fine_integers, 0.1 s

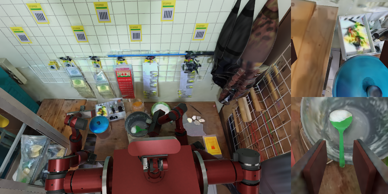R 349 2 211, 19 47 -86, 93 -37 0, 27. L 474 420 242, 60 -1 -80, 2 -100 3, 92. Camera -113 20 1267, 55 -1 -83, -6 -100 -3
34882,199,21059,-22968,-15646,-6215,2701,47405,42016,24178,29587,512,9884,9160

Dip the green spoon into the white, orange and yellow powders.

35558,1301,18481,-23061,-15591,-6207,2660,47406,42016,24179,29587,512,9885,9160
